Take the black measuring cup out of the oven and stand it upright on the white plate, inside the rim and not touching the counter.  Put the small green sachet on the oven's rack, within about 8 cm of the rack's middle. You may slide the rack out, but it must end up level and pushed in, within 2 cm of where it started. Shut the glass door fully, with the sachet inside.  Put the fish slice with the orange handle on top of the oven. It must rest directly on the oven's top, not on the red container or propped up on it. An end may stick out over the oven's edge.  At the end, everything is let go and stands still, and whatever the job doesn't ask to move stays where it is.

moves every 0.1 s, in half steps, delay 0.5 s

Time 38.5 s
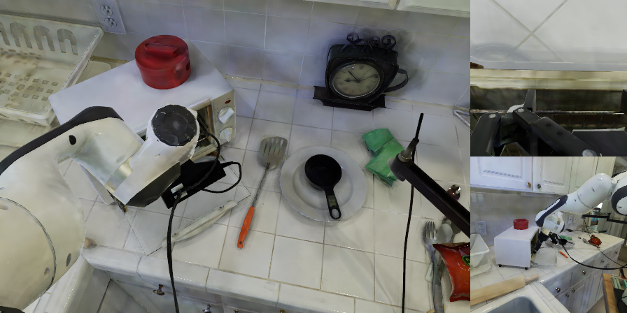C556 R454686367477590537417502444088e446576241

R568466418496522499466
R549472426496516499475
R550476425494520501484
R557482423494526501493
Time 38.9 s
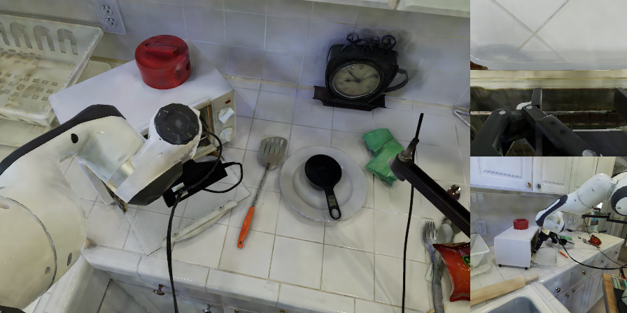C556 R457685367478590537415501448068e446575240

R569482420494530501500
R551488433494522501500
R552498434493528502500
R561504436492536501500
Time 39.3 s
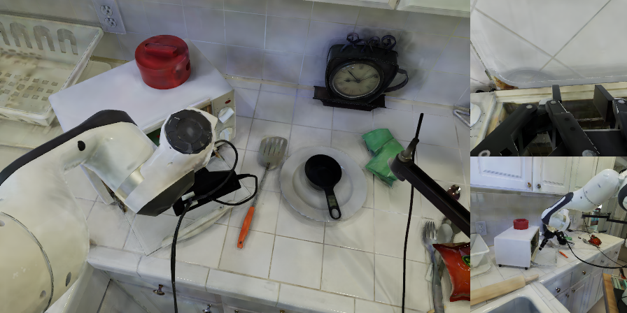C556 R466681360483591538410501457033e447571234

R554506446493532499500
R561508446494536498500
R569512445493542497500
R582514443491550495500
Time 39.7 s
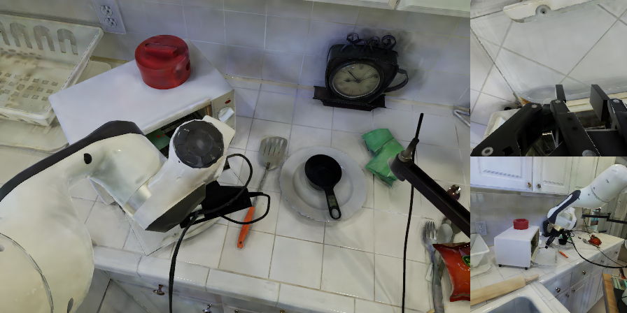C556 R475679352488592538405500470033e449567229

R583514444491550493500
R567510454492540491500
R557508458493532492500
R548506462493528492500
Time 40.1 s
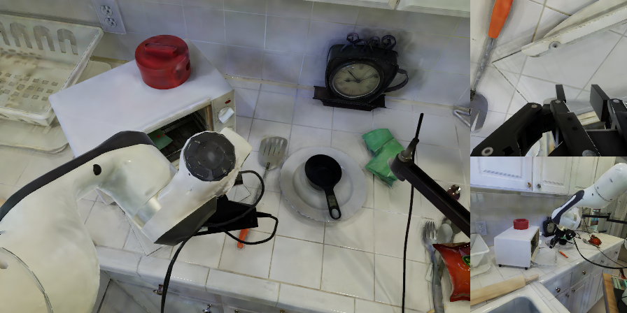C556 R483680346492593537401496489033e448567226

R544504464492526494500
R539504467494522495500
R532502469494518495500
R524502473495512496500
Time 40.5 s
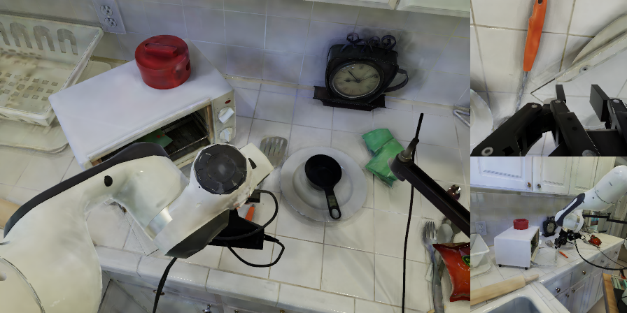C556 R493682340501594535401497511033e445568226

R522500476494510498500
R522500476494510498500
R523500475494512498500
R526502474494512498500
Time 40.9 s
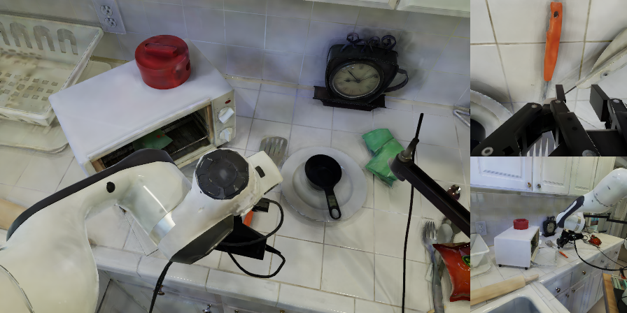C556 R498683337506594533403498522033e442570226

R522502476494510498500
R516500480494506498500
R514500483494504498500
R512498484495502496500
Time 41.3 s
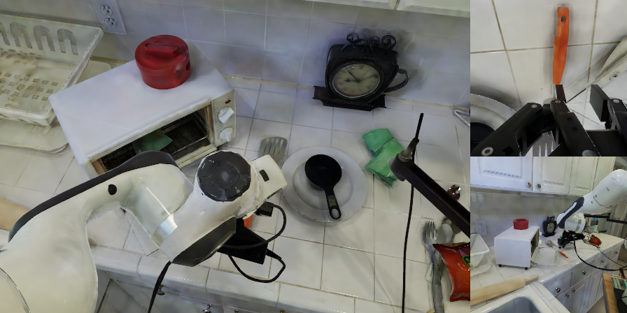C556 R500683336507594532404498527033e441571226

R511498486
R511498486
R507498488
R502498491
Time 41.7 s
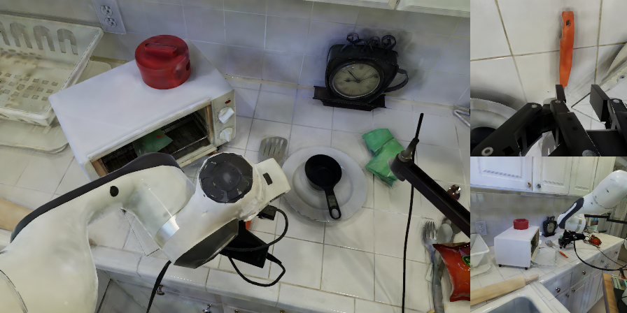C556 R502683335508595531405498531033e440572226

R498500493
R495500496
R496500499
hold
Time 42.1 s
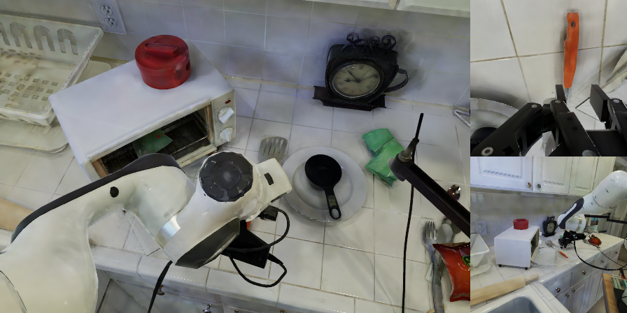C556 R503683334510595530405500532033e440572225

hold
hold
hold
R503516505
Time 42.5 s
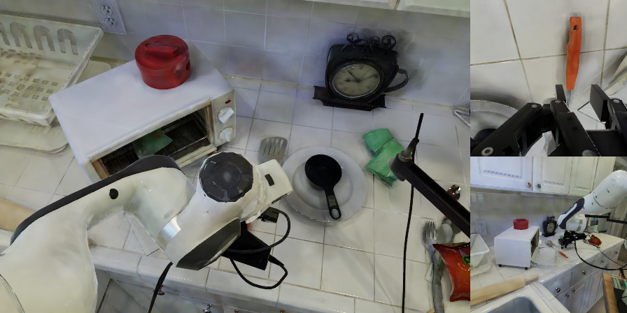C556 R503683333510595529405500531033e440572225

R504532511
R506548515
R507554523
R506552531
R505550535506498502500
R505542535506498502500
R507536533506498502500
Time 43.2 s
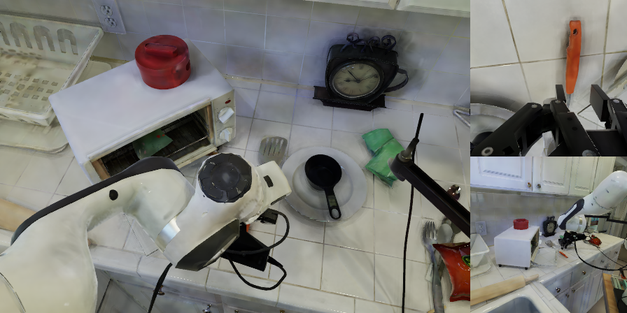C556 R503686332511596527405502532033e440573227

R505524529507498501500
R504516527507496501500
R503508522507496501500
R502506520506498499500
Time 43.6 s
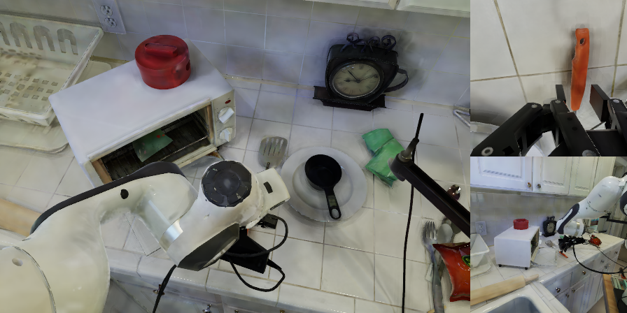C556 R504694334511596526405502532033e441575233

R501504518506498499466
R501506518506498499466
R502506517506498499468
R502506517506498499478
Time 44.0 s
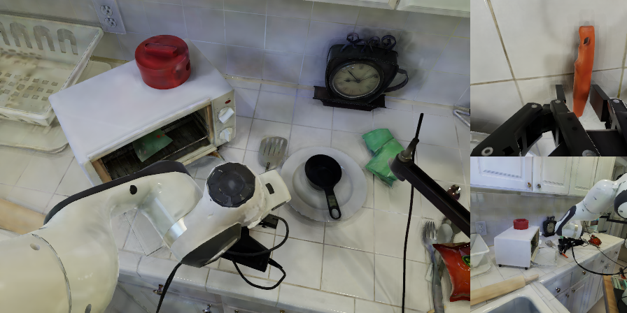C556 R504697335510596526405501532033e442576236

R503504515506498499484
R503504515507498501485
R512502510506490499485
R523500500503482500490
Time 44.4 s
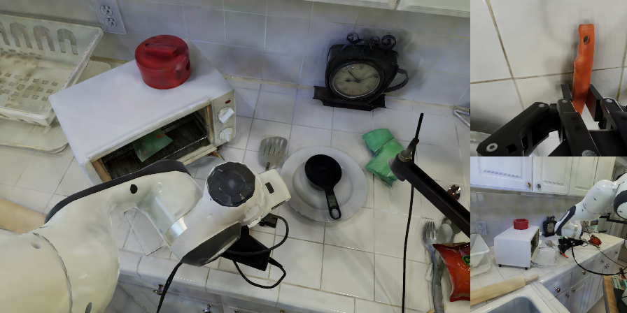C556 R504697336510596526405501532016e442576236

R523472493502482501490
R517444491500484503490
R502402491501488506490
R486372486499490507490
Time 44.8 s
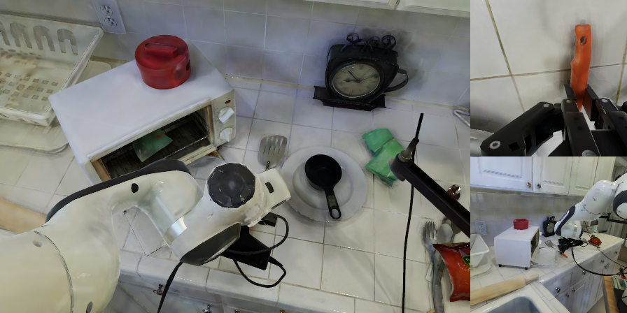C556 R505697337510595529405501531016e442576237

R465358477504494508490
R451360468504498508490
R442366461505500507490
R441370458505502504490
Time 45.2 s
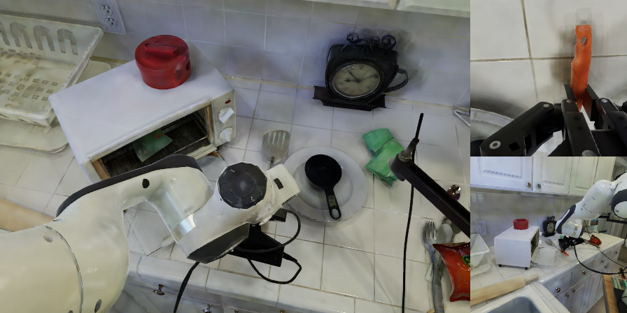C556 R511691338511595531403504523015e443575235

R440372457506502499490
R435372456505502497490
R418384455504498495490
R404396454502494494490
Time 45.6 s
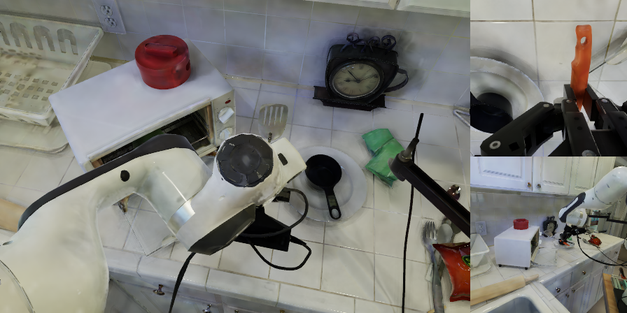C556 R506669338508593536402500520015e441571222

R400424456501492496490
R401446457498492496490
R409464460497492498490
R412476463497490498490
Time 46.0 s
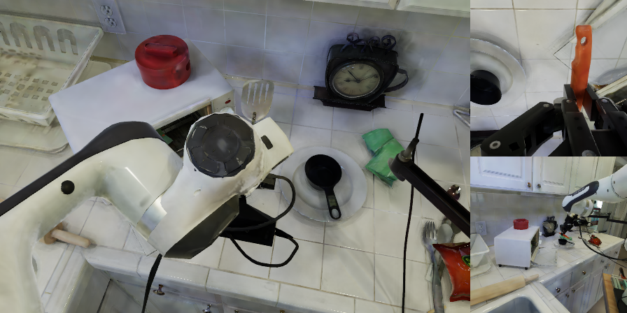C556 R496650336505591541402498517015e436572207

R412480466496490499490
R408482468497488500490
R434484473496494502490
R432484476496492502490
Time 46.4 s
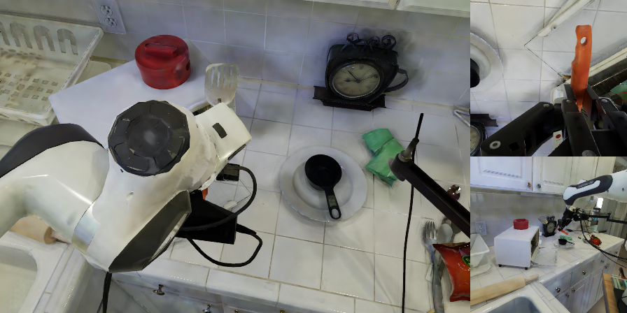C556 R480641333504590543401500510015e430577195

R426484477496492502490
R411484477498490503490
R431486481498492503490
R424488486498492503490
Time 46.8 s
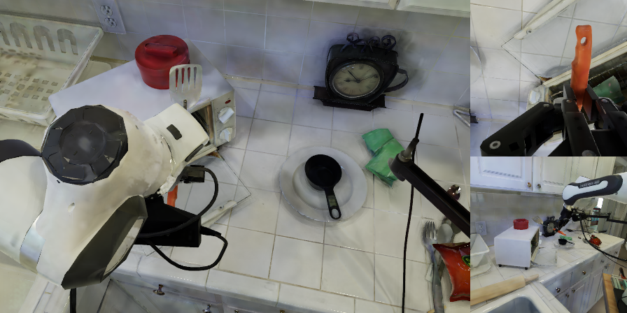C556 R467639330503590543400502503015e429581188

R419488489496492505490
R407488495496490505490
R403488515495490503490
R407490533495492503490
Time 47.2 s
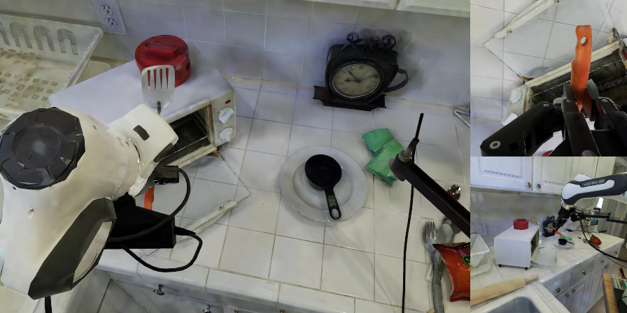C556 R456638328500590543400502497015e428582184

R413490548493494505490
R435492568492498507490
R451494584491500508490
R461492594490500510490
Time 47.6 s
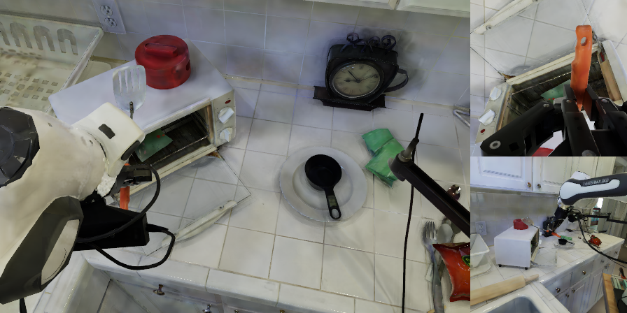C556 R445638328498590543401503490015e428583183

R467492599490502510490
R470488599490502510490
R471486597490504510490
R474484564491502508490
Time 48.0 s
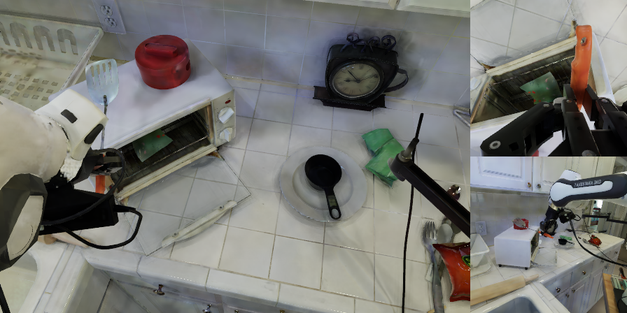C556 R435639336499591542401505487015e426583190

R475482557492502507490
R477482548491502505490
R477484545491502505490
R480486541492504504490
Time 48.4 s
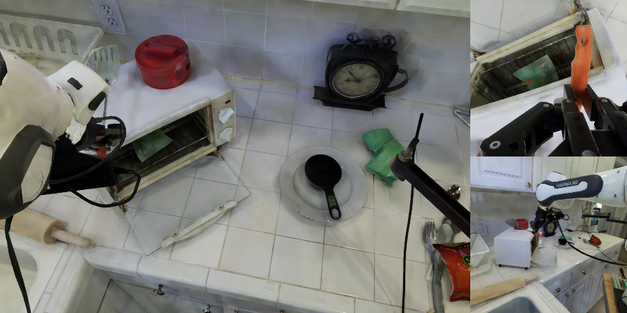C556 R433641352498592540401504487015e425582205

R485484534492504504490
R487482520493502502490
R487482513493502502490
R488482508493502502490
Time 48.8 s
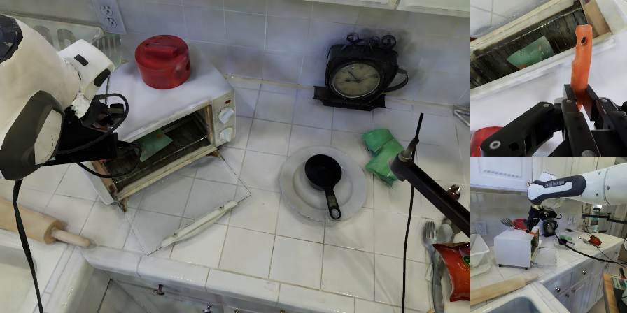C556 R431641362497592539401502488015e426583216

R488484506492504501490
R489484507492504501490
R492484507493504499490
R494484508493504499490
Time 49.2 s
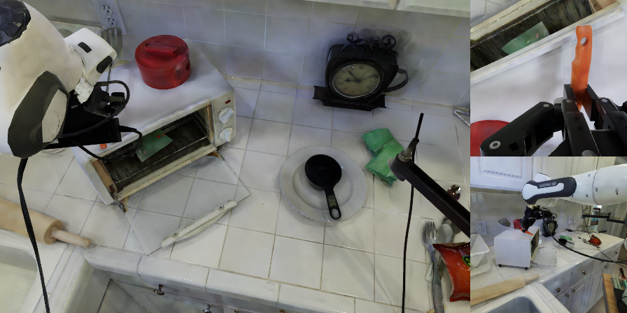C556 R430641368497592538401501488015e427584223

R496486502494504501490
R495486496494504501490
R496486492496504499490
R494486488496502499490
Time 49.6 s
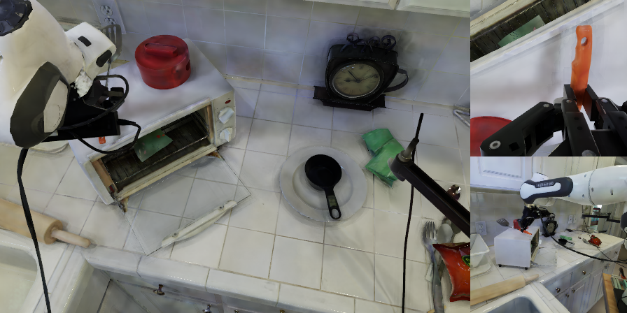C556 R429641371496593537401501488015e428585226

R494486488496502499490
R494486488494502498490
R494488488494502501490
R497488490
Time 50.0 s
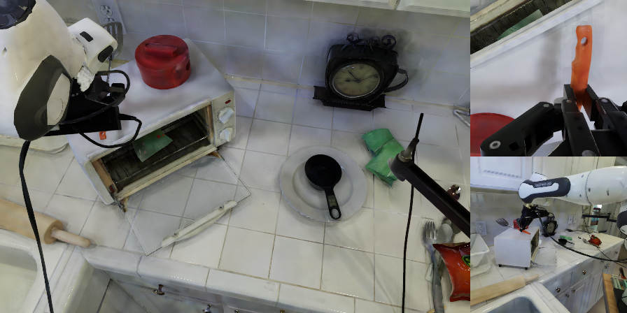C556 R429641372496593537401500488015e428585228

R501492493
R501494496
hold
hold
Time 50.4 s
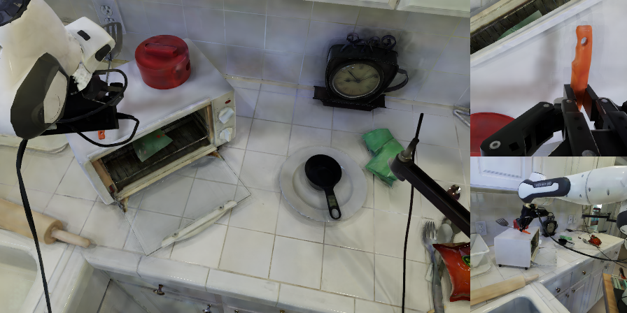C556 R428641372497593536401501489015e429585228

hold
R500504500
R500504500
R500504500
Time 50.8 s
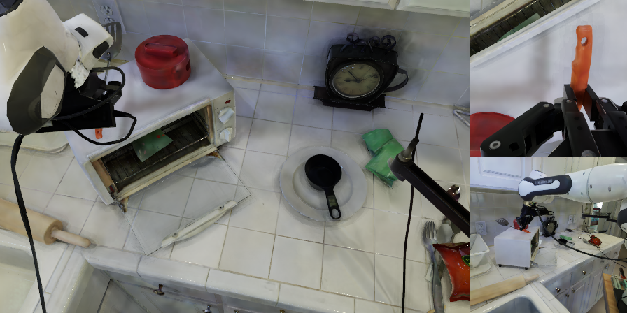C556 R428639371496594534401500489015e430584228

R500504500
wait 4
R502518497
R504536495
R504542495
R501542498
R500528503
R499516504506500499490
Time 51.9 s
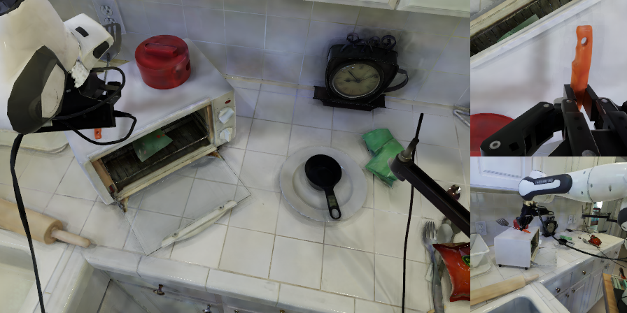C556 R428640371496594534401499489015e430583228

R499508507507500501490
R499504507507500501490
R499504507506500502530
R499504507506500502530
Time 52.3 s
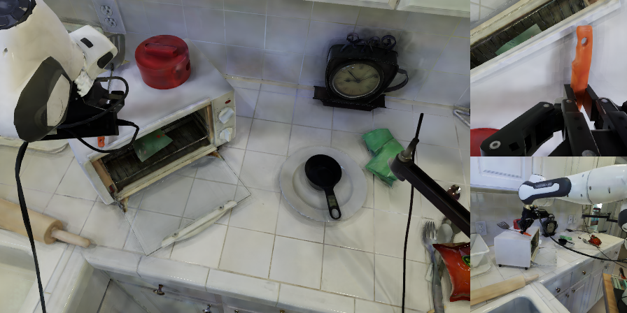C556 R428646369497595532401500490015e429584228

R499502507506500502530
R498502506506500502522
R502480497506500502514
R507456485504498501505
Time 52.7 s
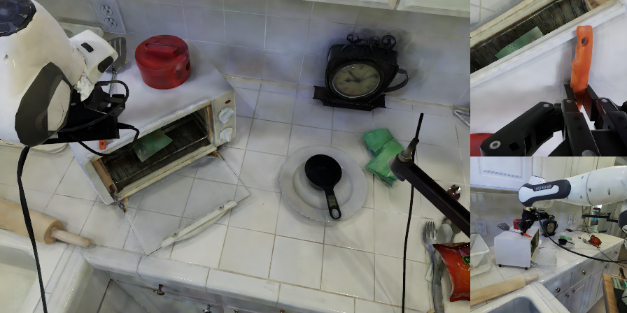C556 R428647369497595532401501490015e429584228

R533448475
R559450468
R575462460
R587480459495494503500
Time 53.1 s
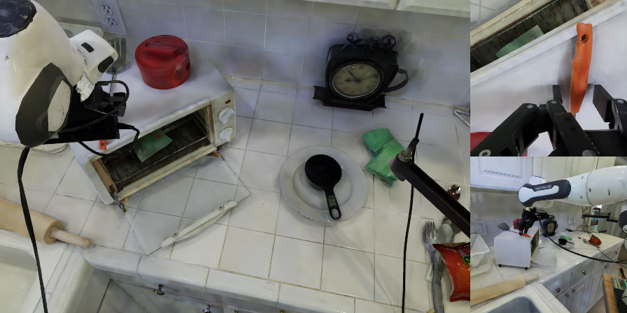C556 R428646369497594533400500490045e429584227

R591492460492492504500
R592498461492492504500
R566500466493492502500
R565502467495492503500
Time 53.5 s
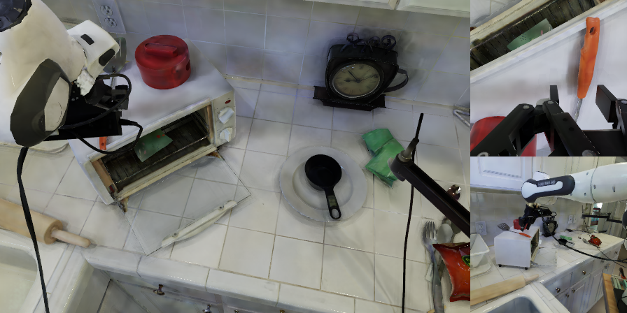C556 R435639368499593537400502491045e429582224

R567504467496492502500
R580506467499492502500
R563504476499492502500
R562514478500488503460
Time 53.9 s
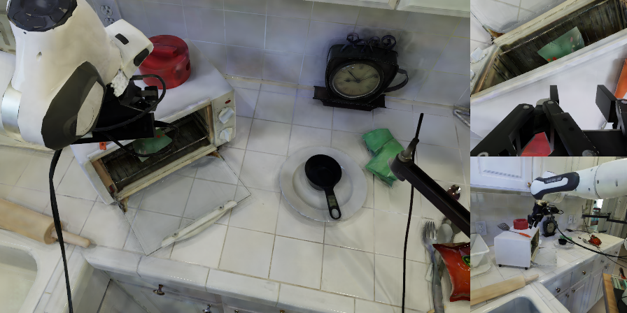C556 R449638365498593536401501490045e431579223

R562526478503486502460
R570536477505484504460
R552528480505488507466
R542538483508484509475
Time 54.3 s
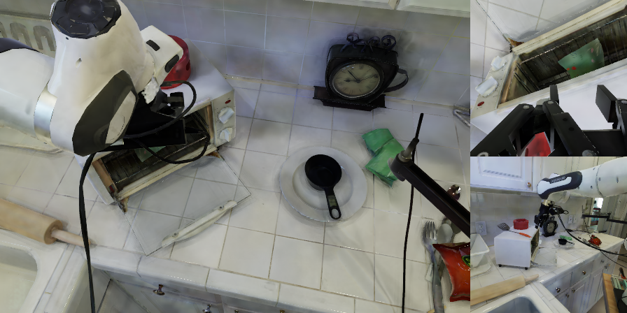C556 R460639361497594535401501488045e434576222

R537548486511482509484
R540562486514478508493
R529550490511484509500
R526556490511482509500
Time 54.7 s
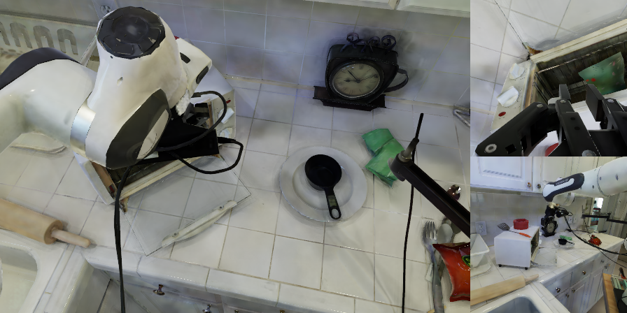C556 R471644358497594535401503484016e437574222

R525560494512480510500
R532570495515478510500
R527554498512482510500
R532552492512482510500
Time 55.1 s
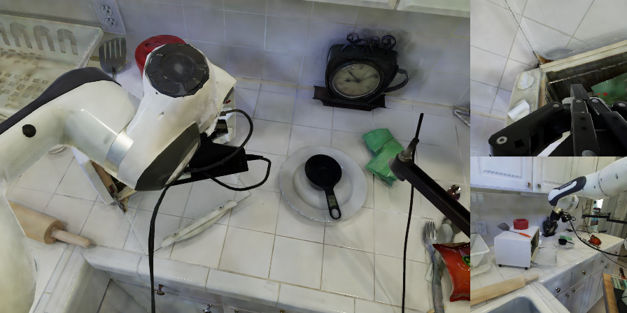C556 R478652356493592539403502477000e440571222

R536550490514480508500
R540554486515480510500
R548554475514478511500
R555550467514478511500
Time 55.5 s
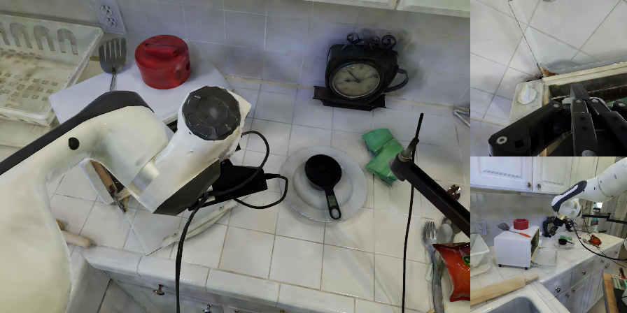C556 R483663353488590542405502469000e445568224

R545536472512482510500
R546528468512482510500
R548526462512480510500
R542522467511484509500
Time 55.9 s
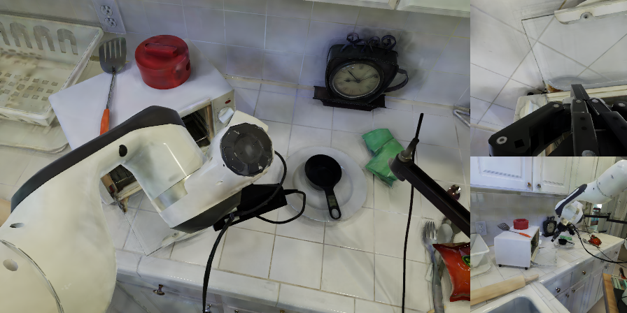C556 R489672350483588544408502460000e453565227

R543532465511484509500
R540540466511482509500
R525554482509486507500
R511556496508490506500
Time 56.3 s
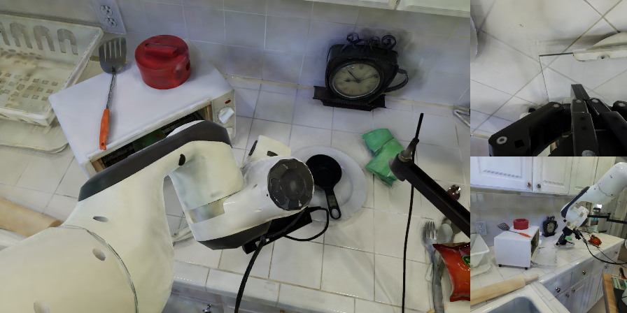C556 R497679344476586545412501452000e462561230

R501544508506494505500
R494536521503496502500
R492530529
R493524535
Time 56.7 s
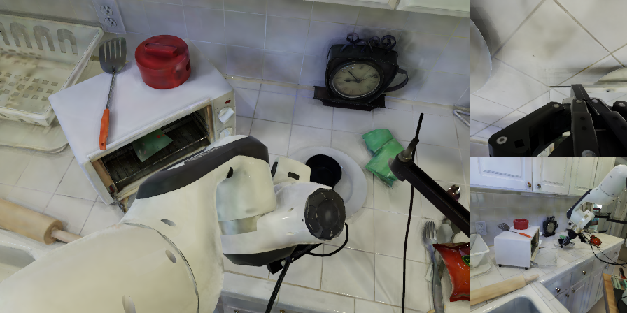C556 R504686338471584546416501446000e469560232

R498520532
R502514530
R502510530
R502506530
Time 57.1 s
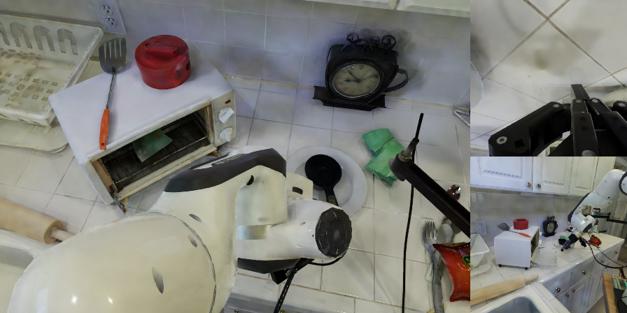C556 R502692338468583547417499445000e469562237

R499504530
R499502530
R500502526
R504502521
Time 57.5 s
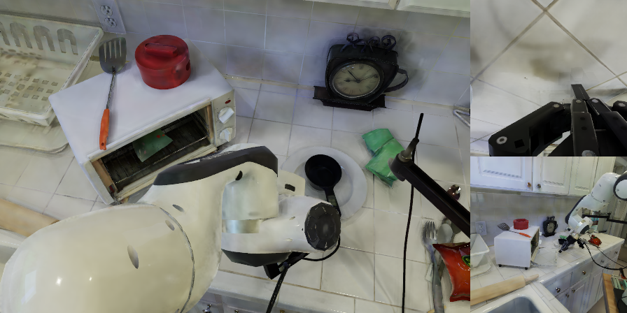C556 R501695341469583546417500444000e465565241

R507500516
R507500513
R507498513
R507498513
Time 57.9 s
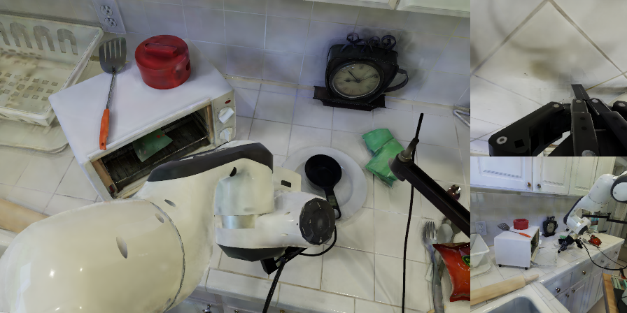C556 R499695343469583546417500444000e464567242

R507498511
R505500507
R502500504
hold
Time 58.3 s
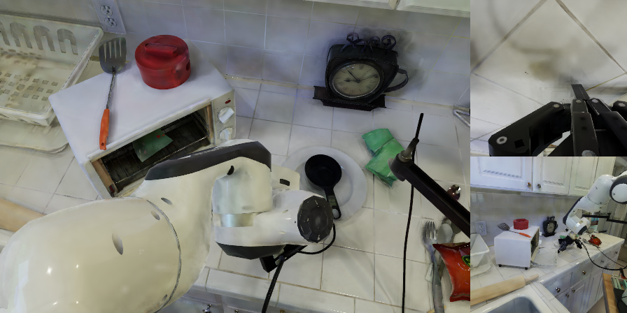C556 R499696344469583546417500444000e463568243

hold
hold
hold
hold
